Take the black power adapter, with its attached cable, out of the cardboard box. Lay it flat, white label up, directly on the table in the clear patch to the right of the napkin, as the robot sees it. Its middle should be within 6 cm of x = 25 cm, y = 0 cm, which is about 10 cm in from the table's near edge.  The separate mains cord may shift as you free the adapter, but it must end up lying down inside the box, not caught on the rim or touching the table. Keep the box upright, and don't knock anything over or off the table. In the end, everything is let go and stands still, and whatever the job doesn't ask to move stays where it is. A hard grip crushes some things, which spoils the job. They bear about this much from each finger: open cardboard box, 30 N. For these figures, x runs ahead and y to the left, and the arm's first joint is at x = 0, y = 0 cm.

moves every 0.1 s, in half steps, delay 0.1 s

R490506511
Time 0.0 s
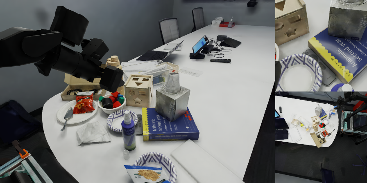C532 R477557358551562560577499436086

R480510521500496500500
R458522543498494501500
R441530561497490502500
R425540577497488502500
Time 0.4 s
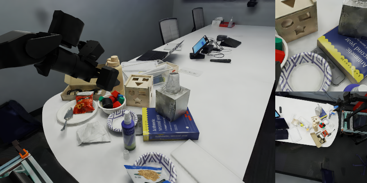C532 R469561366548563561580499439086

R422542584497488502500
R418542588496486500500
R418542586497488502500
R417542587497488502500
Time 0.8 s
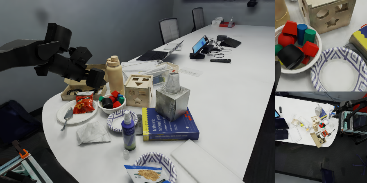C532 R453570383541566563585497448086

R418542588498488501500
R418542588498488501500
R417544587497488502500
R417542587497486502500
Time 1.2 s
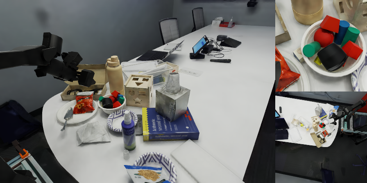C532 R436579400535568565589497455086

R418540588497486502500
R418544588497488502500
R418546586497488502500
R418550586498488501500
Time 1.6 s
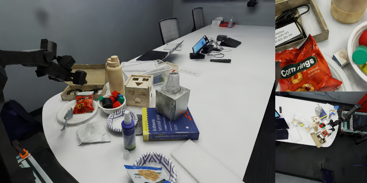C532 R419589417528570565593497464086

R418550586498488501500
R420552585498490501500
R423550583498492501500
R438544567498492501500
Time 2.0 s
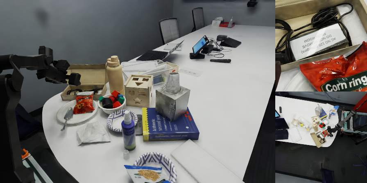C532 R403600434522572566596497471086

R449534556498494501500
R466524537
R479514524498498501500
R491506512
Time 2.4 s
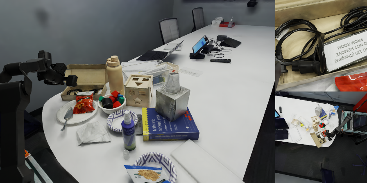C532 R395606442520573566597497474086

R498500504
hold
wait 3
R503514510502500499485
R507528519502500499485
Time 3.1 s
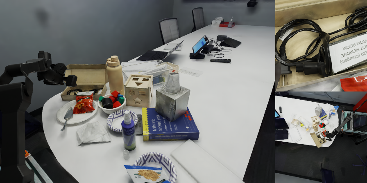C532 R395606443519573566597497475075

R509554534500500500462
R511572542500498500472
R510566536500498500471
R508556525500500500493
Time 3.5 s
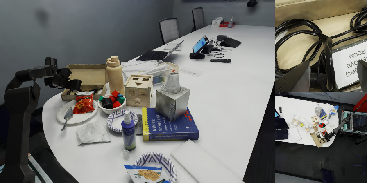C532 R397619450519573566597497475024

R503538517500500500506
R503530512
R500516504500500500469
R501504502500500500470
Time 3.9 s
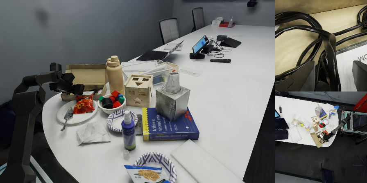C532 R398625452519573566597497475015

R500500500500500500486
hold
hold
hold
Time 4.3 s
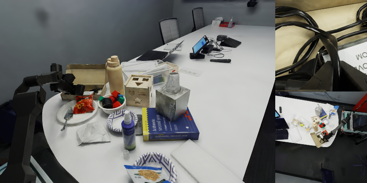C532 R398626452519573566597497475003

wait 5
R500486500
R500472500
R500442500507500500498
R498418501513500502498
R490420492507496500498
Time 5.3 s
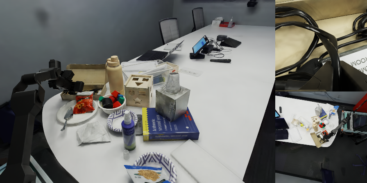C532 R398615453519570569597499475003

R485432483500492500498
R469464463495484499498
R455486448490476499498
R441504432492470498498
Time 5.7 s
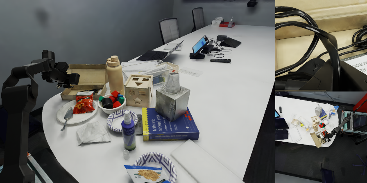C532 R393606448514571569598498482003

R439508429497468499498
R438508427500468500498
R439508429500468500498
R451518441499474498498
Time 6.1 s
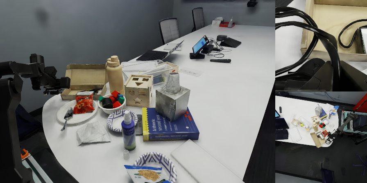C532 R381607433499573569600498504003

R460528452500480500498
R476554472500488500498
R487574487500494500498
R498572497
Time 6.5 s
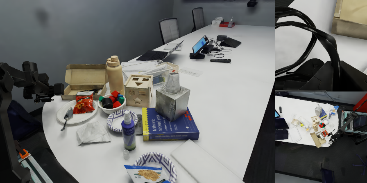C532 R374616425490572568599498517003

R500562496
R502542499
R500530500
R501516502
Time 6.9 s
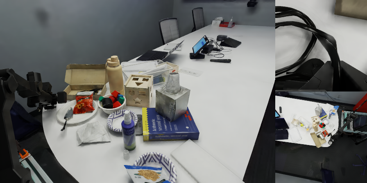C532 R374625424490572568599498517003

R500506500
hold
hold
R502502499500500500522
R500502500500500500522
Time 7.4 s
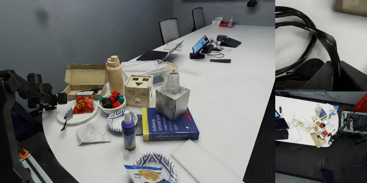C532 R374626424490572568599498517004

R502502499500500500518
hold
hold
hold
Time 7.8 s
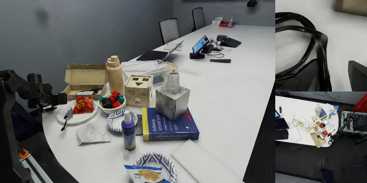C532 R374626424489572568599498517023

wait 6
R499484498
R499470498
R504448500
R509432499500502500500
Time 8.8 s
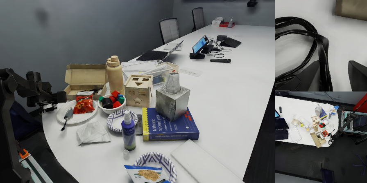C532 R374621424489572568599498517023

R526444517497506499515
R539464535496510500515
R557496557496516500525
R566514572496518500517
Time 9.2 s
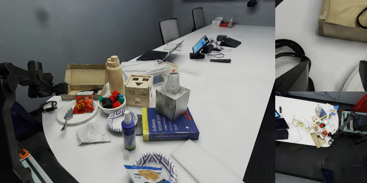C532 R381612431494573568599498511048

R571520577496518500527
R571518577496518500515
R556524562496516500519
R545528548496512500508
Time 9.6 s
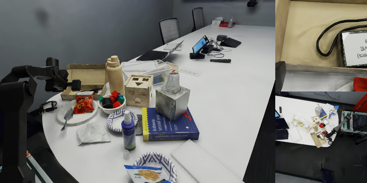C532 R395617445502576566600498499079

R524538528497506499507
R510542513
R504538502
R500532500
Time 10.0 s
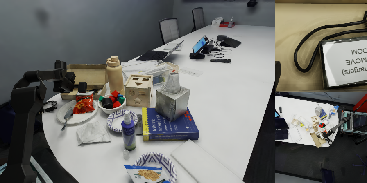C532 R398625449504576564600498496086

R499516494500502500500
R499508487500504500500
R499506479498504501500
R500506477498504501500
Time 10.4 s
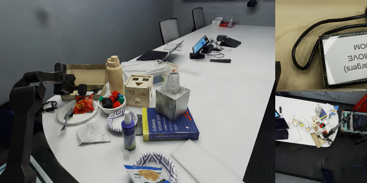C532 R398625448505576565600498494086

R500510477498506501500
R499510479
R500492488497502499488
R501474495497500499488
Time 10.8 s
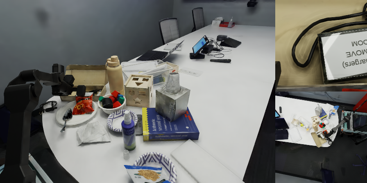C532 R398625444507575565600498491081

R514456492500492500467
R527446486502484499473
R541450483502480499460
R543454482500478500472
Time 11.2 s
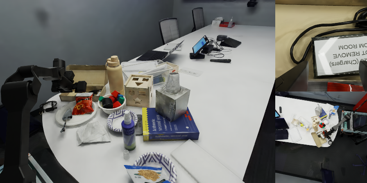C532 R403615441502576565600498500022

R533468485500482500478
R522478489500488500487
R509494495
hold
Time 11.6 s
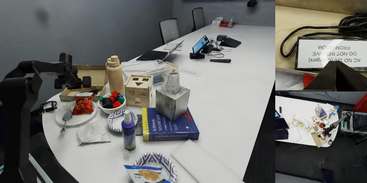C532 R407610439495576565600499509000

hold
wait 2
R497510507497500499500
R493518511
R484536524493496500500
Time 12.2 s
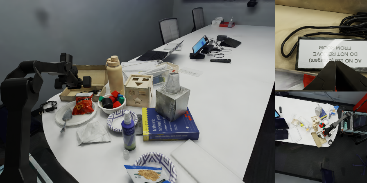C532 R407611440495576564600499509000

R478552534488496500500
R478552534487496498500
R479550531488496500500
R490538518493498500500
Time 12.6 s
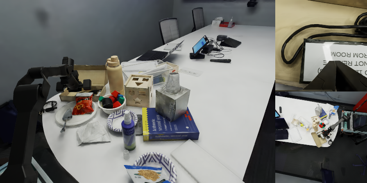C532 R403622447494581558599499512000

R497530507
R498524501497500499500
R500522500
R500508500
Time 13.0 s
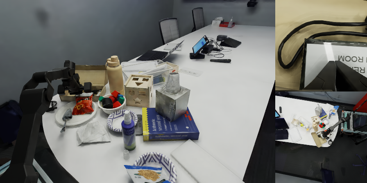C532 R402626448493582556599499513000

R500508500
R497508502
R494506506502500499500
R490508511505498501500
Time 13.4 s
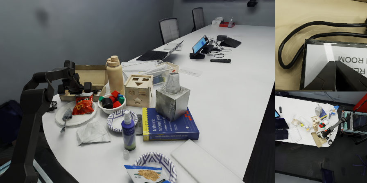C532 R402626449494582557599499513000

R484508516508496502500
R483508519510498501500
R483508519510498501500
R485508518510498501500
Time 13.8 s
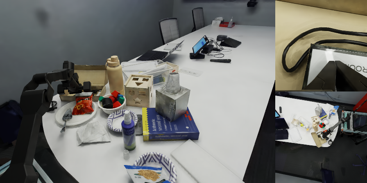C532 R399626453492577563599499514000

R488510519510498501500
R491512520510498501500
R492508518511500503500
R495510519511500503500
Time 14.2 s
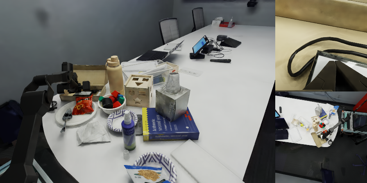C532 R397626457490571570599499515000

R493510520510500501500
R498510515507500500500
R498510513507500500500
R499498505
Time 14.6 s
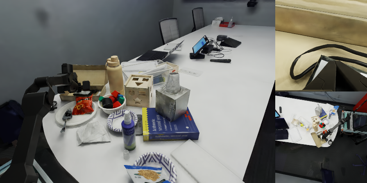C532 R396626461489565575599499515000

R500482500
R501476486493498500500
R502470476487496498500
R503474459480492498500
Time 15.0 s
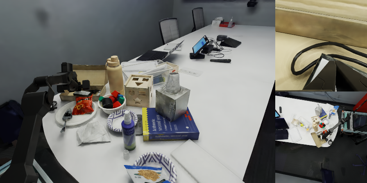C532 R396622458489569572599499516000

R504482444474490495500
R504488444474490495500
R504488451479492496500
R501492467485494498500
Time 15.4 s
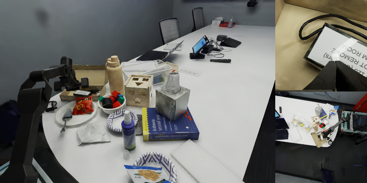C532 R397619449487579560598499522000

R501494478490496499500
R500496488
hold
hold
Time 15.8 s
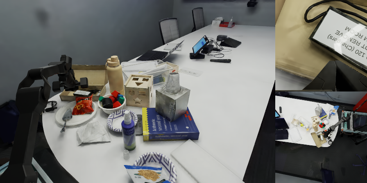C532 R398618445487583555597500524000

hold
hold
R494510510503500501500
R486520520507500500500
R486536524507500500500
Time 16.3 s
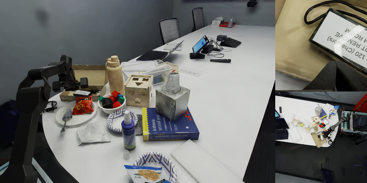C532 R397620447486581556597499525000

R487548522
R494542513
R499530505
R497514507503500501500
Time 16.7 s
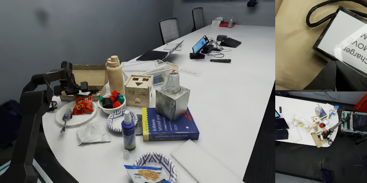C532 R395628450486581558597499525000

R493508511505500501500
R490504515508500502500
R491506517508502502500
R490504518508500502500
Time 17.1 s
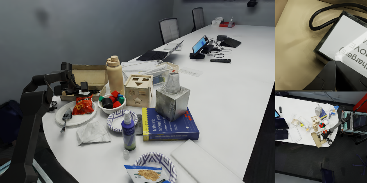C532 R393627453485577563597499525000

R489506516508500502500
R492506514507500503500
R492510510507500503500
R495496503503500501514
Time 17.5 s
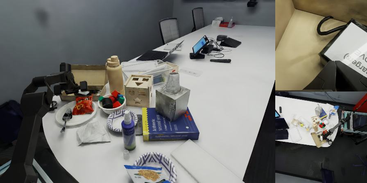C532 R391627456484573567597499525000

R500480500503502501507
R507460496500498500519
R515448494500494500508
R535458489499484498535
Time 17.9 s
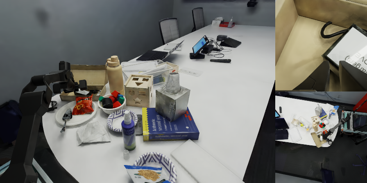C532 R392621455483573567597499526023

R553480483501478497521
R557492482501476497531
R548494483499478498516
R532494488499484498516
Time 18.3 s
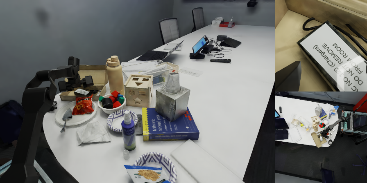C532 R403618452473573563591498540065

R523498491500490500500
R510498497
hold
hold
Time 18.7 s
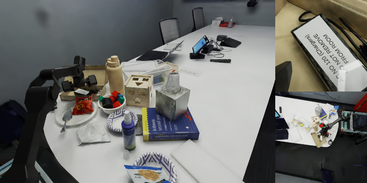C532 R406617451471573562590498544068

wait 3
R499508505503498501500
R498514513505498501500
R496528525509494504505
R496540533512492505505
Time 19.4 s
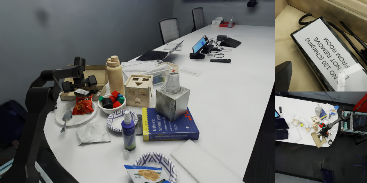C532 R405620453468570564589498546069

R495542531512494505506
R495540526509496504500
R496530516505498501500
R494522510
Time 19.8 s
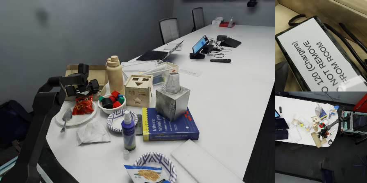C532 R404627458464564568587497549074

R500512504
R498508501
R501512497500494500460
R501512497503490501460
